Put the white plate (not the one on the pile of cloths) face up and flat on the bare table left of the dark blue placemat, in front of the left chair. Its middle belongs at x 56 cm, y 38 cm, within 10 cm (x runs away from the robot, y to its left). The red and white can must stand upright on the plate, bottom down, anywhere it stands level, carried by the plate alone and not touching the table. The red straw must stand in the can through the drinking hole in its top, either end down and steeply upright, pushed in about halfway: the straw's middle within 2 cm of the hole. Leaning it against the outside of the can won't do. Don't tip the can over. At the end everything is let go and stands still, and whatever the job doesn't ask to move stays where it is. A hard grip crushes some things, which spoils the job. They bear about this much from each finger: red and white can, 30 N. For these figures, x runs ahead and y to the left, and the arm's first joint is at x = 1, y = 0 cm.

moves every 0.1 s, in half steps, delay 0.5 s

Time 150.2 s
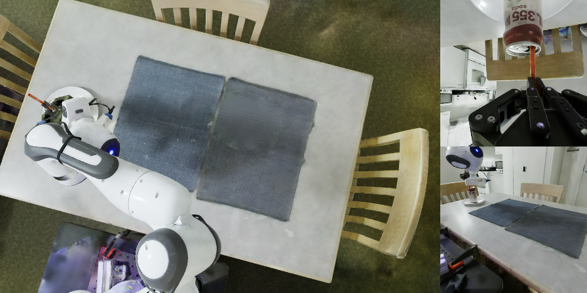C582 R367774321428550548444499417007e481697223

R500514503
R500516503
R500516503
R500516503
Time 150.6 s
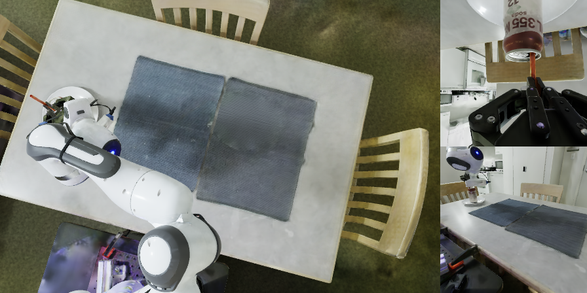C582 R367777321428550548444499417007e481699224

R500510503
R500504503
hold
hold
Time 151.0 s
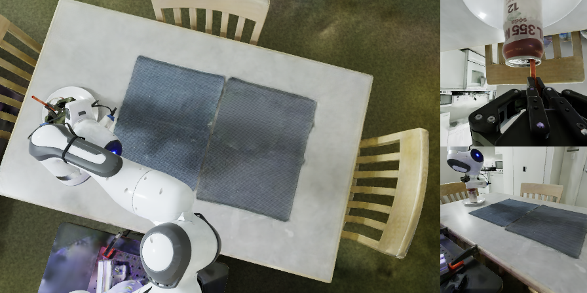C582 R367779321428550548444499417007e481701224

hold
hold
hold
hold
